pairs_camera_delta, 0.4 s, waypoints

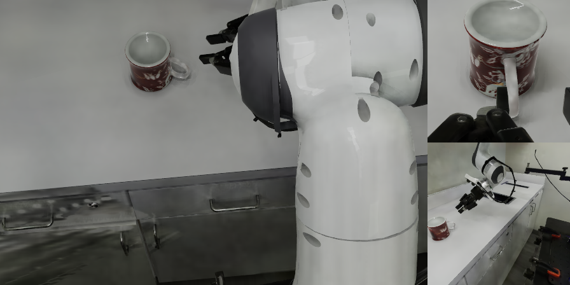R -9 -186 1171, -83 2 55, 27 -86 44, 46. Camera 1058, 0 -47 -88

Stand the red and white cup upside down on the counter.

position x=-2 y=+8 z=-8 rotation rx=-1.1 ry=-0.4 rz=-0.4 grip=-1
